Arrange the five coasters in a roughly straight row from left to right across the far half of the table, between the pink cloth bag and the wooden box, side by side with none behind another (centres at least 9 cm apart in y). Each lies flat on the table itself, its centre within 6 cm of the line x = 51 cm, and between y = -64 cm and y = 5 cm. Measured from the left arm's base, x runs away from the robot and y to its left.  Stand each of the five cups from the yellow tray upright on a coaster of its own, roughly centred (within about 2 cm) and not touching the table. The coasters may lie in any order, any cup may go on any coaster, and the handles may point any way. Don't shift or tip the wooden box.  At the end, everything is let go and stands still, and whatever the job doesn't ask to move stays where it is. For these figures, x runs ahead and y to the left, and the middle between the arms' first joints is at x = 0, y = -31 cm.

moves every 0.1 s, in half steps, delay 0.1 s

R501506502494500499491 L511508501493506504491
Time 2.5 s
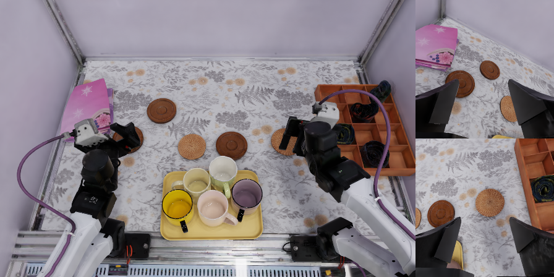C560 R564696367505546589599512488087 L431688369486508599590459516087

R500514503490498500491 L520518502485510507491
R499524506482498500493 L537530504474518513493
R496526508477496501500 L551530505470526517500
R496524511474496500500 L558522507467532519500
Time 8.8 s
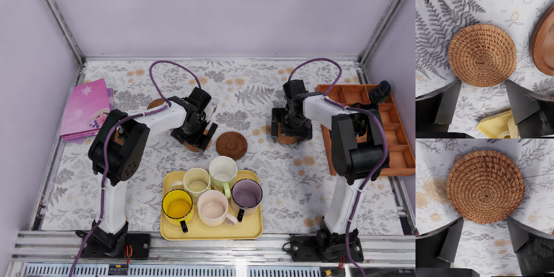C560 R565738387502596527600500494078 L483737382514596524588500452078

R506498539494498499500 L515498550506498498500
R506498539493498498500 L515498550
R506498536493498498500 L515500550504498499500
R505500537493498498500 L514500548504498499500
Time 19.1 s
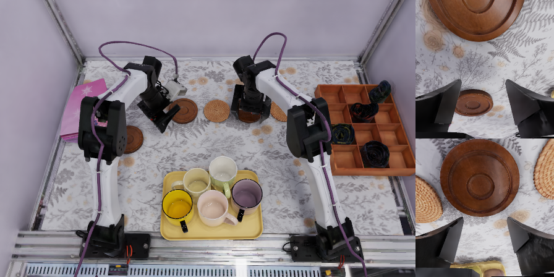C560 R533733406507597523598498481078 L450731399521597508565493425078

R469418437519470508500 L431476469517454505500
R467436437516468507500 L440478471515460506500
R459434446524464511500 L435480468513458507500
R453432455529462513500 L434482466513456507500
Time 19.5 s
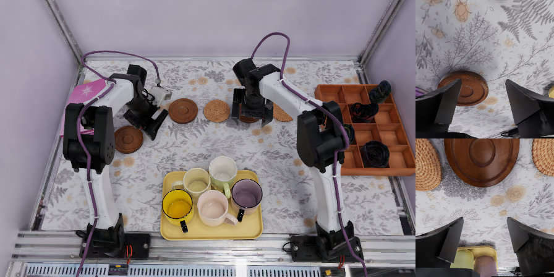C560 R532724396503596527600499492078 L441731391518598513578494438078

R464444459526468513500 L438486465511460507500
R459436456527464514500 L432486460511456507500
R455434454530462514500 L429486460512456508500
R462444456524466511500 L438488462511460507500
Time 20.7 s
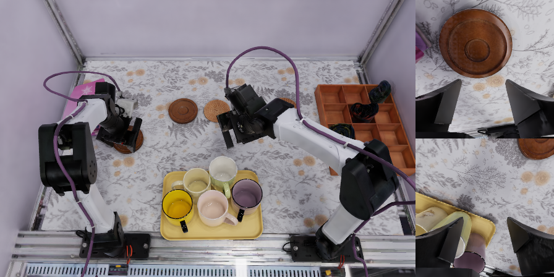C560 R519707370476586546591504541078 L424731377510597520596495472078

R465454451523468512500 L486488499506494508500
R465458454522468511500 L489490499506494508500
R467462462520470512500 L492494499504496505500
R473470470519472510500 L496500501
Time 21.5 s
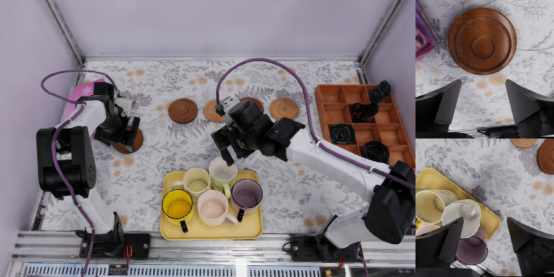C560 R515701358461578549578500562078 L422729377506597523597500475078

R480496488513482510500
R478496489513482513500
R478494492513482513500
R479486496511486514500
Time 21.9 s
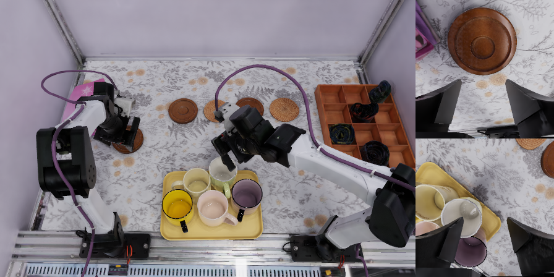C560 R514703357458577548574499567078 L422729377506597523597500475078

R479478499510490512500
R480478498509492511500
R483478498508494509500
R485480497508494509500
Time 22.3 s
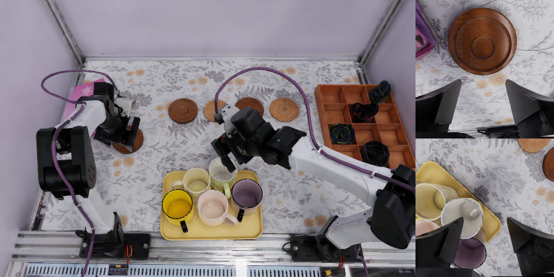C560 R514703356455576548572499569078 L422729377506597523597500475078

R486482499506496511500
R492488499504498507500
R494496499
hold
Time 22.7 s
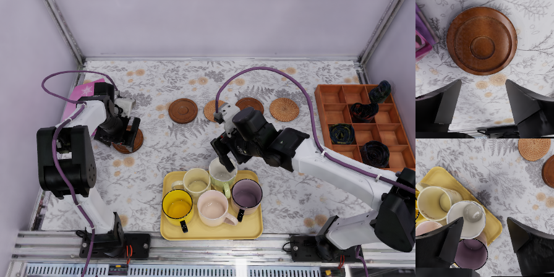C560 R512701356451572549571500571078 L422730377506597523597500475078

R500504500
R502506499
R503506500
R502506499
R502504499
hold
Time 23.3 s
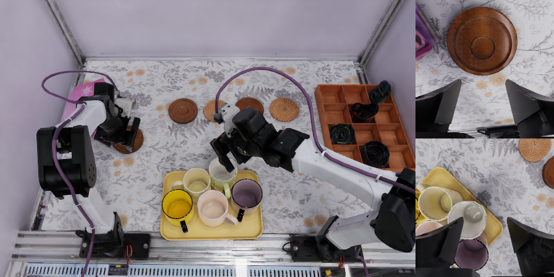C560 R511701356451572549570500571078 L422730377506597523597500475078

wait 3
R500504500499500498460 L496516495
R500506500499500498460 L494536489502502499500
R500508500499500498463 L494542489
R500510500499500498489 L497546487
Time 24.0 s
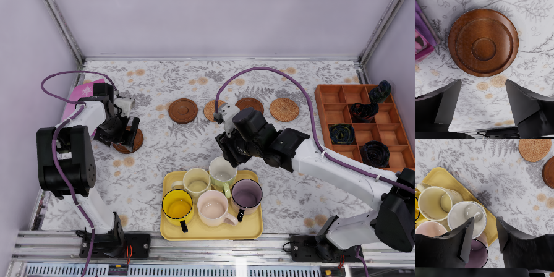C560 R511701356451572549570500571038 L422731377506597524597499476078

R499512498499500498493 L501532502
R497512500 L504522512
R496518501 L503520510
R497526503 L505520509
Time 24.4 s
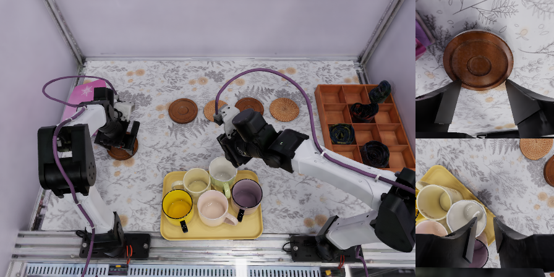C560 R512702356451572549570500571030 L421734376506597523597499476078

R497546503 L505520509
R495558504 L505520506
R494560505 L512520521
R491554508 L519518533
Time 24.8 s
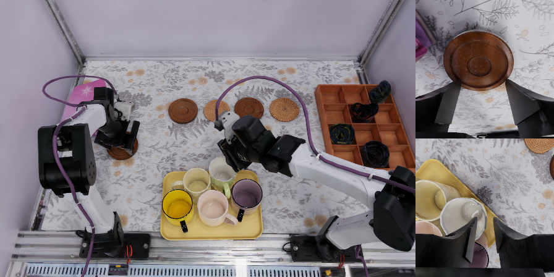C560 R513709355452574548570500571030 L421734377506597523597499476078

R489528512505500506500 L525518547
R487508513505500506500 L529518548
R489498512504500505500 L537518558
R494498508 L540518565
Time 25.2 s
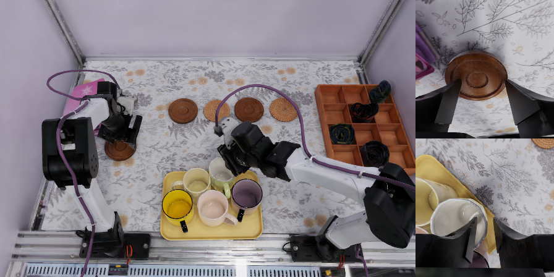C560 R512715355451573548570500571030 L423734384508597524597499475078

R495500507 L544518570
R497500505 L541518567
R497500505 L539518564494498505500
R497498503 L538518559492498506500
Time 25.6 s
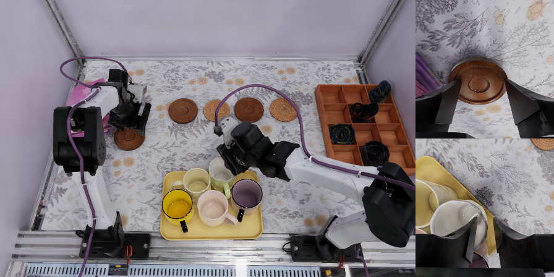C560 R512715355451573548570500571030 L430734397510596527596497473078

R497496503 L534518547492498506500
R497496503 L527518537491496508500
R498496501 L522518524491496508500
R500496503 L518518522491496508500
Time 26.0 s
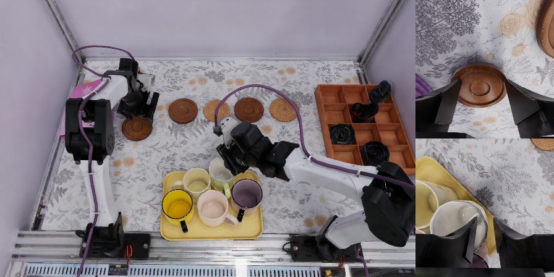C560 R512715356451573548570500571030 L436734408511596527596497472078

R498496501 L513518513491496508500
R498496501 L509518505491496508500
R498496501 L504502489491498508500
R498496501 L499488480491498508500
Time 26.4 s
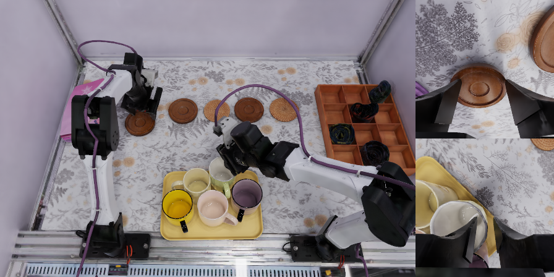C560 R512715356451573548570500571030 L438734412511596527596497473078

R498496501 L497486477492498506500
R498496501 L498478478494498508500
R498496501 L499470483498498507500
R498496501 L497462484499498506500
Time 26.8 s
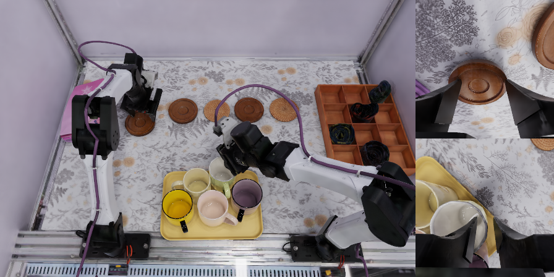C560 R512715356451573548570500571030 L437734410509597523596497474078

R498496501 L497458487502498506500
L498452488502498506500
L497446490505498506500
L496440493505500506500
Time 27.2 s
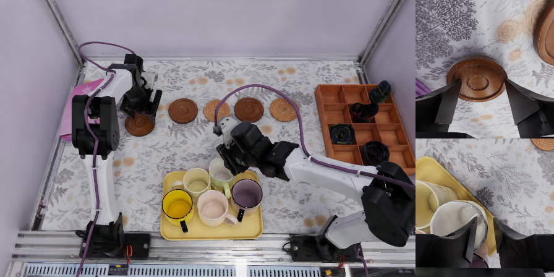C560 R511715356451572548570500571030 L437734408509598520596496474078

L497438497508500506500
L497442500509500505500
L497450500509500505500
L497454500509500505500
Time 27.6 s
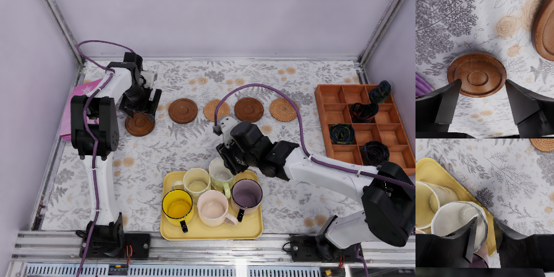C560 R511715356451572549570500571030 L437732408509598520597497474078

L499458498507500505500
L499460498507500505500
L499464498507500505500
L500474500505500503500
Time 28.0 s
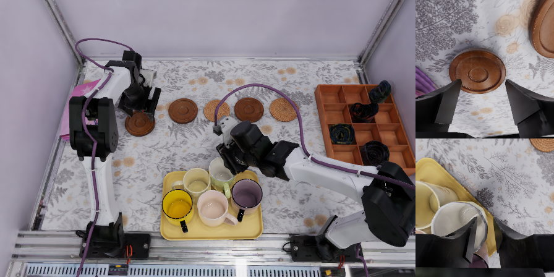C560 R511715356451572549570500571030 L437729407508597521597497474078

L503490500
L502504499
L500510497
L500510500
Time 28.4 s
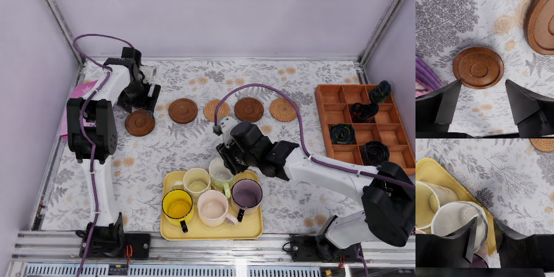C560 R511715356451572549570500571030 L437725408507597524596499474078

L500508500
L500508500
L500508500
L500508500
L500508500
L500508500
L500508500
R500500500500502500470 L500508500498498501460
R500500500500500500470 L500508500498500501460
R500500500500500500481 L500508500498500501463
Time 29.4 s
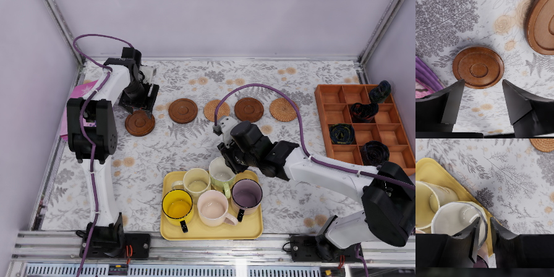C560 R511714356450572548570501571014 L437726408507597523597499474053

R506504501502500496492 L500504500500500500490
R504502502503500497492 L501502502500500500494
R504502502503500497492
R504502502
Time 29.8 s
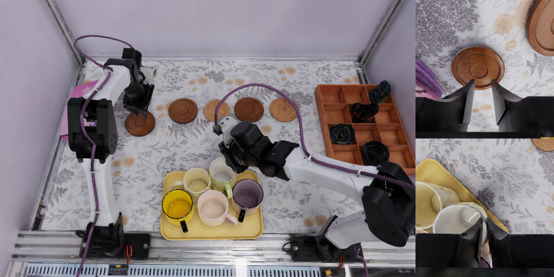C560 R511714355450572548570501571009 L437727407507597523597499474030

R504502502
R504474502 L516492482502506499500
R504448502 L532482463503512497500
R504428507 L547474441505520496500
R500414513 L556458429509524495500
R497410515504500505492 L555442437516524492500
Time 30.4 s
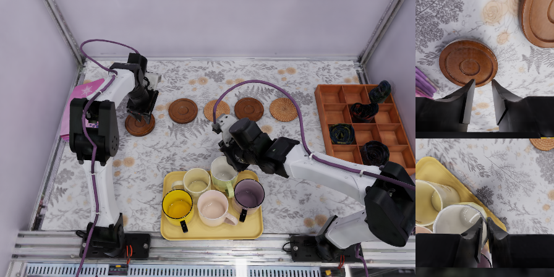C560 R511711356452574547570499571009 L441728401507598519595499470030

R501428530502506506492 L557438443520526489500
R504448543502510506492 L557446440517528489500
R504462556501516507492 L556458436512528490500
R499476578501520507492 L559462434512530490500
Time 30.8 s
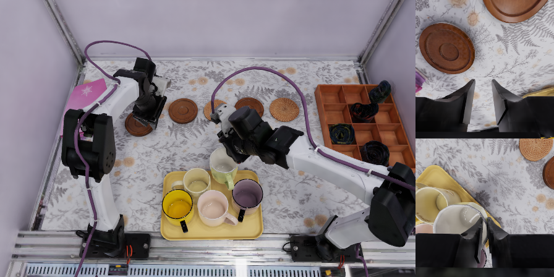C560 R511703359453574549570498571009 L449721392511597524592499460030

R495482592501520507492 L558462432512528490500
R492482602503522510492 L558460432511528488500
R493480606504522512492 L558458432511528488500
R492476607506522513492 L557462430511528488500
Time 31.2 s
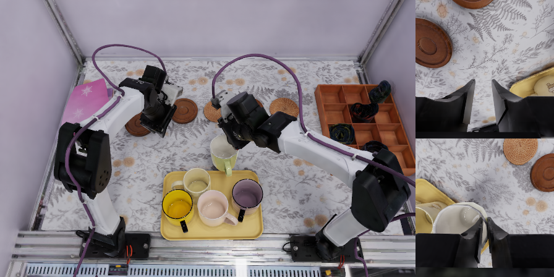C560 R512705370460576551576497564009 L458716381516595525586499449030

R488472613507522512492 L556466426510528490500
R487470614509524514492 L556468423508528491500
R490472614509524514492 L556466426508528491500
R494474610507524512492 L553468423505526491500
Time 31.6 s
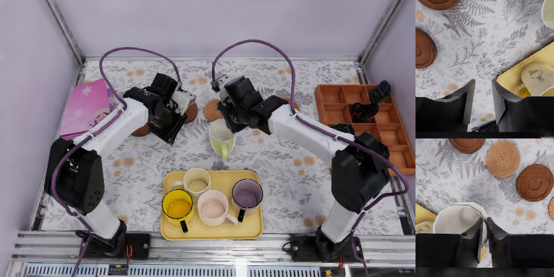C560 R512705385465576555582496557009 L467711372522594528579500438030

R496476612506526513492 L551472420504524492500
R497476611506526513492 L547474415502522490500
R499478609504528512492 L544476415501522492500
R501478605504528512492 L539482422501520494500
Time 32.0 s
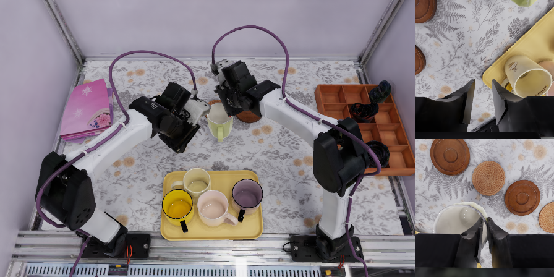C560 R511706401470575559587496550009 L477705362529591528569500428030

R503478598504526512492 L533486432501518494500
R504480584504524512492 L523494443499514496500
R506478570502522512492 L511498453500510497500
R506476552502518512492 L502500465499506498500
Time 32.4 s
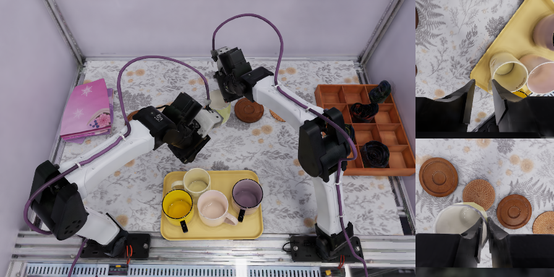C560 R511707414475574562591496542009 L484702353535590526561500421030

R504474546503516510492 L499508473500506497500
R506476539503514510492 L495514478
R504474540504514512492 L493516482502504499500
R504476540504514512492 L500512487503504497500
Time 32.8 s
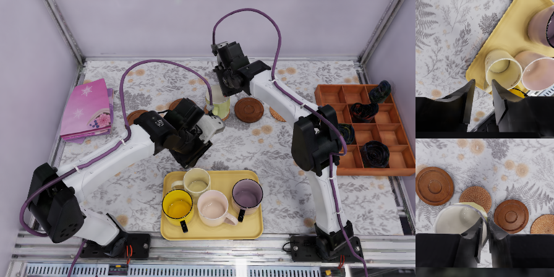C560 R511707419478575562592496538009 L485703349535591524558499419030

R505476537504514512492 L504506492505504493500
R505474537504514512492 L503506495505506493500
R503474536504514512492 L502506493505506493500
R505474535506514511492 L503506495505506493500
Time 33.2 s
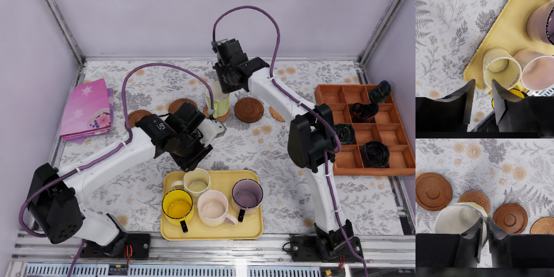C560 R511708422479575563593496536009 L485705348535591524557499418030

R506474529506512511492 L503504495505506493500
R508474522506510511492 L502500496505504493500
R505472519504510512492 L502498496505504493500
R505470519507510512492 L502498496503504495500
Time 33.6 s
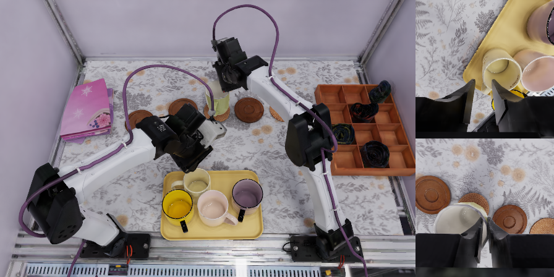C560 R511708424480575563594495535009 L486706348535590524557499418030

R504470520507510512492 L501500494503504495500
R504470520507510512492 L499500496502504496500
R502470519507508512492
R500472516508506509492
